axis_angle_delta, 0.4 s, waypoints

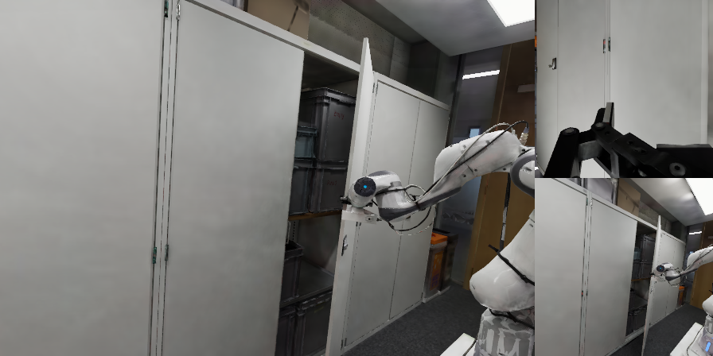R 579 -63 458, 61 -72 -35, 76 65 -1, 88. Camera -136 966 665, 80 -59 -10, -58 -81 9

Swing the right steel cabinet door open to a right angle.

position: -7.2 -3.7 -1.0; rotation: 0.91 0.42 0.02 1.7
